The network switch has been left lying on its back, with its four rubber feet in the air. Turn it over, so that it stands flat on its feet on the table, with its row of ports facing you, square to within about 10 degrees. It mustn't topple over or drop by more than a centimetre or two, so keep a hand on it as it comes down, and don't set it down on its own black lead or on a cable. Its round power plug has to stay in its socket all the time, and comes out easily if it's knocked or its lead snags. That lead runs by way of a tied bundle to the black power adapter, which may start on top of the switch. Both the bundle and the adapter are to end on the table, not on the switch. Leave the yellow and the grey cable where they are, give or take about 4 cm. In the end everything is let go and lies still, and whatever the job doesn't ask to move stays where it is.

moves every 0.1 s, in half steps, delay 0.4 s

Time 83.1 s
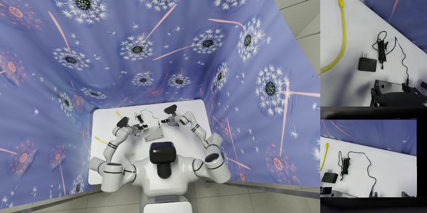C567 R509819355464590525584520550066e576745296 L467816337532590531579457544063e416747264

R492488463490482497500e490486519
R498492480494490497500e493492511
R503496494e495496506
hold
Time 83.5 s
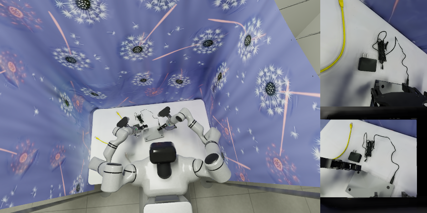C567 R502815339463593503572527565066e573741303 L467816337532590531579457544063e416747264

hold
hold
hold
hold
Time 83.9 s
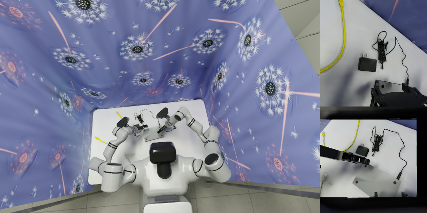C567 R501814335464593497567528568066e571739305 L467816337532590531579457544063e416747264

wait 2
R500530504488502499500 L502516500
R499552508478502498500 L502528500
R492538503482502498500 L504524498
R484526498486502498500 L506526501
R488530497484500498500 L506534501
R490522497488500499500 L506528499
R482512496 L512516501
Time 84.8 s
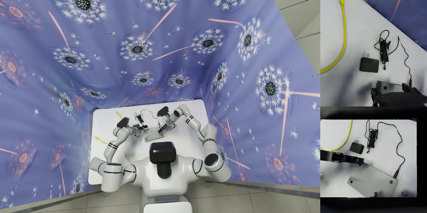C567 R503821337466593489569533564066e566737308 L466819337532590531579457545063e416748263

R479512494 L518514502
R485508494 L514508502
R485502494 L516500504
R485498494e499492506 L515498506
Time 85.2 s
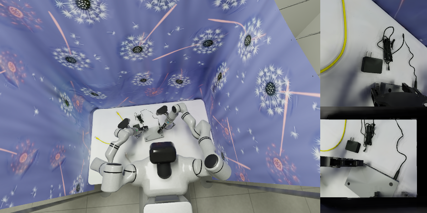C567 R502826337468593481570537561066e557733311 L467824337532590531578457545063e418749263

R483498494e497492506 L520498504
R490496501 L514500502
R488498501 L516498500
R484498498 L520496500
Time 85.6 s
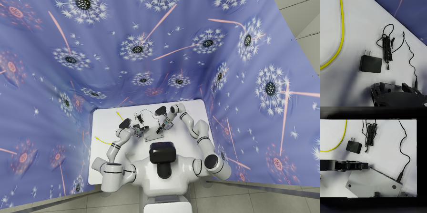C567 R499827336468593480570537561066e554733311 L469826338532590531578457545063e420749263

R480496496 L522496502
R483496494 L522496502
R483496494 L520496500e495496506
R483496494 L520496500e493496505
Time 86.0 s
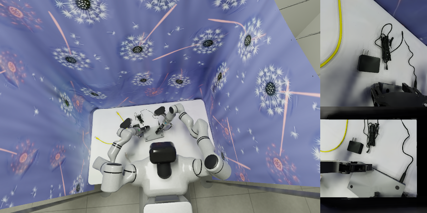C567 R498827336468593480570537561066e554732312 L469826338531590531579458545064e421750264

R483496494 L518494500
R483496494 L518494500
R483496494 L518494502
R483496494 L518494502
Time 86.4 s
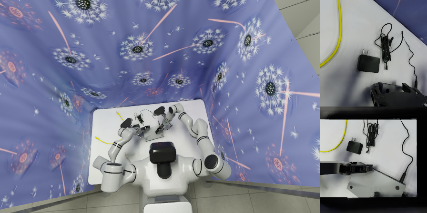C567 R498827336469593481571536561067e553732312 L470826338530590531579459545065e421750265

R483496494 L518494502
R481482492500496504500 L522480502497502494500
R477468489500494504500 L524468503493502493500
R479456488499488506500 L521452506495506493500
R484450482499482506500 L523444507499512494500
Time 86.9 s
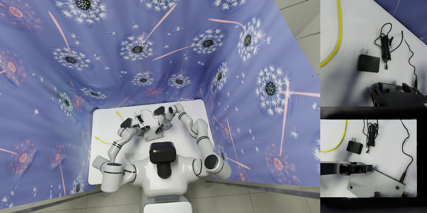C567 R498827336469593481571536561067e553731312 L470826338530590531579459545065e420749265

R485442476499474506500 L521438506501516494500
R483438472499468506500 L520434502503518494500
R483444474499470506500 L518438500517518496500
R483452476499472506500 L519446496530516497500
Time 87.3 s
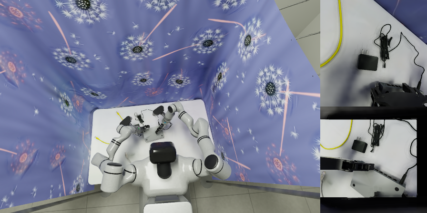C567 R498821335471593479567535565067e555730313 L470821337531592525580461546065e418747269

R480464482499480506500 L517464490536510498500
R477474487499486506500e495480511 L517472492538506498500
R477480489499492508500e499484508 L519478490538504498500
R478482498501498508500 L523480493539502496500
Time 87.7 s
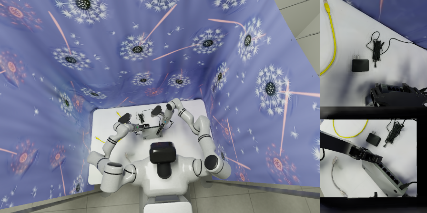C567 R499811330477593473553535577067e556726316 L469809337533590528585459534065e414744269

R480490498505498507500 L523484491539502494500
R481494494507498507500 L523484491539502494500
R481498494513498508500 L523486491539500494500e561494388
R478500496517498508500 L523488493539500494500e565490403
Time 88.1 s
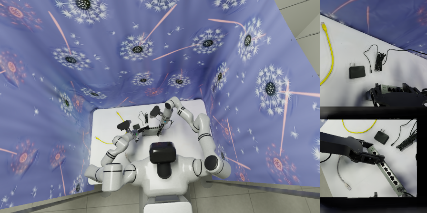C567 R499807328479593471546536581067e556724317 L469805336532581550588455517065e413746250

R479504492525498509500 L523492491537498494500
R477506487531498510500 L521492488539500494500
R479510469527494511500 L521496472537500496500
R479512457523490513500 L521500456534502498500
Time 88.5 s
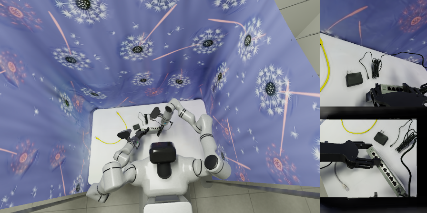C567 R499807328479595478546529584067e560726317 L469805334531564570589454502065e421745227

R484508450513478510500 L522504452519502496500
R488506446503468508500 L522506452e491486487
R488506446495464507500 L523512454488502497500e483482486
R488506446489462507500 L521512458479502494500
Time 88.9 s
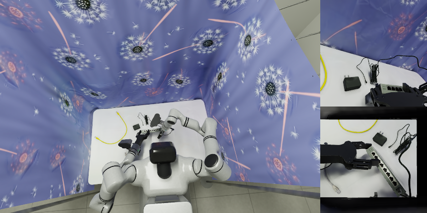C567 R500810325478598497544512589067e568731313 L470805329531543585589455491066e427741216

R487508452485466508500 L520516462472502495500
R485508458483468510500 L520518466468502494500
R480516462477474511500 L517528472466502494500
R478526461473482511500 L517536474466502494500
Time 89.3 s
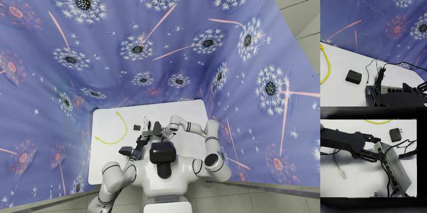C567 R503813316479598494522511597067e572733311 L471807320531544585589455491066e427738212

R474526467477492507500 L518536482466502494500
R473524473479500506500 L519532490468500494500
R472522479485500506500 L518524502475500493500
R474520483491500507500 L519520508479502494500
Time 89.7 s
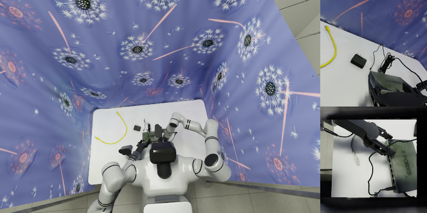C567 R506818309481595476500525597067e571733311 L471814313532562572588452502066e429736210

R479512488495500507500 L513510512487502494500
R487508490497500506500 L509506509493502495500
R499504492e516496502 L497504506496502496500
R513502493e526494503 L485502504
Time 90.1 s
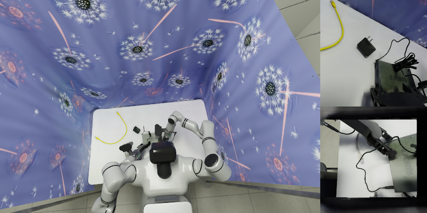C567 R506825305481592464499536593067e566734310 L471822310532576556587453514066e431741213

R520482504 L468492498
R525470509 L457482493
R515450524 L458470495
R510438535 L460460497
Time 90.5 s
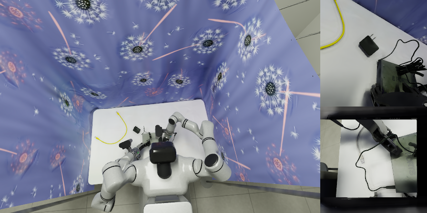C567 R506826304479590463497538593067e566735310 L470824311535579551586452516065e428743218

R503444541 L470462499
R502458534 L478470496
R502478520 L492484497
R499494506 L496496500
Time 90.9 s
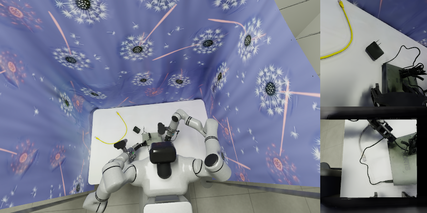C567 R510819308479590462498538592067e571731312 L462819310535578552586451516064e420738218

hold
hold
hold
hold
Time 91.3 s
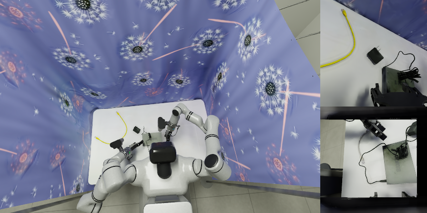C567 R510811313479590463498538593067e571726316 L459814310535578551586452515064e415735217

L509468513485500504491
L515436526471502509491
L533434542472510513491
L542452537470512515495
L550464538477510511492
L550476534481510508494e540514647
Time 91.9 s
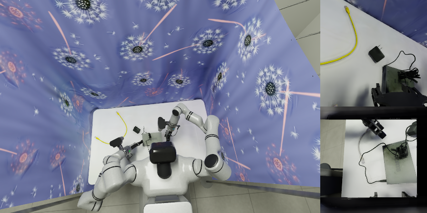C567 R510811313479590463498538593067e571726316 L459810311533584544586455522059e414738224

L544486523483506506500e544504612
L536488516490504503500
L529494511492504503500
L523500509492502503500
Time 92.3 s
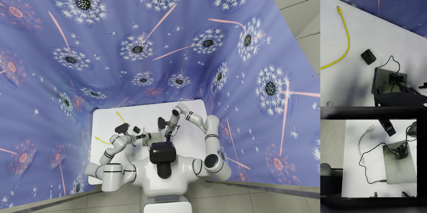C567 R510811313479590463497538593067e571726316 L466801318526593524591468526048e413746259

L523500507494504501500
L517500506494502501500
L515500506494502501500
L517500506494502501500
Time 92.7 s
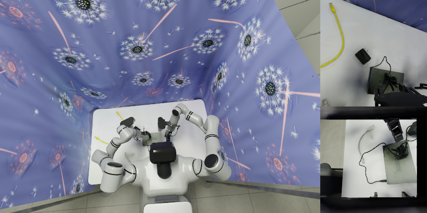C567 R510811313479590463497538593067e571726316 L471800321523596515592473527047e419746275

L518500504
L516500504496502502500
L508502501e498490514
L506500501e493492505
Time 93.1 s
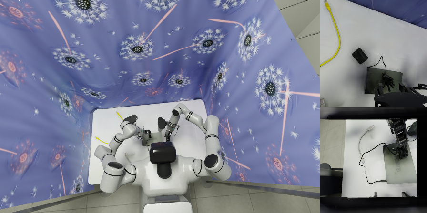C567 R510811313479590463497538593067e571726316 L474800322522597511593476527047e423745281

hold
hold
hold
hold
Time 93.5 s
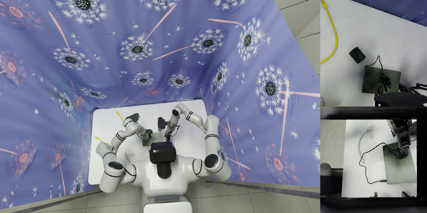C567 R510811313479590463497538593067e571726316 L477800323521597508593477527047e424744284

L504520500
L508536503
L508538501
L508528501
L508524501500498498493
L506520501500498498493
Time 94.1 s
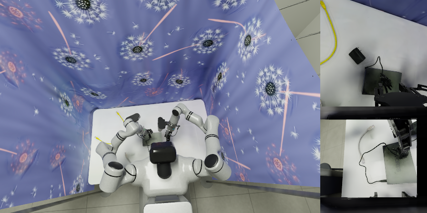C567 R510811313479590463497538593067e571726316 L477803323521597508594478527047e424744284

L504516498
L504514498e494496501
L506514499e492494503
L502514502
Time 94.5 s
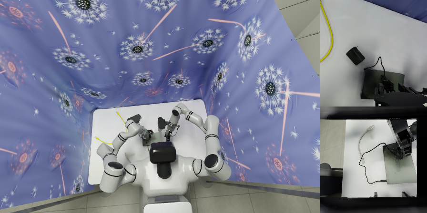C567 R510811313479590463497538593067e571726316 L478809324521597508593477527042e425745282

L502514502
L500508502
L502502498500500500466
L502500498500500500466
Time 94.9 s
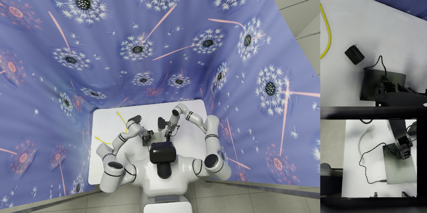C567 R510811313479590463497538593067e571726316 L479812324522597508593477528040e424745281

L502500498500500500479
L502500498500500500494
L502500498500500500494
L502500498500500500494
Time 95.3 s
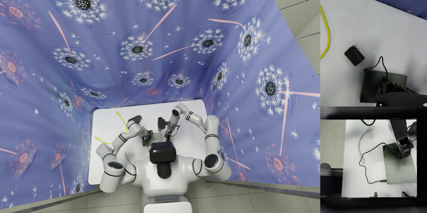C567 R510811313479590463497538593067e571726316 L479813324521597508593477528020e424745281

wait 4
L494488497502498496490
L489476495503496494490
L462486478507488489490
L448496464512482481490
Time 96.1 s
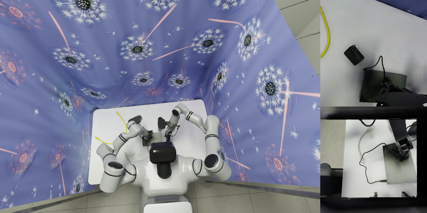C567 R510811313479590463497538593067e571726316 L479813324521597509593477528013e424745280

L446506464506482487490
L450504464508482487490
L450498460512482481490
L450504458506484485490
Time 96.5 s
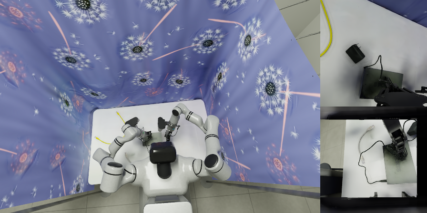C567 R510811313479590463497538593067e571726316 L476809321529595515590468530013e419746272

L452506458508482483490
L453504454513478477490
L460510459506480487490
L464514460506480485490
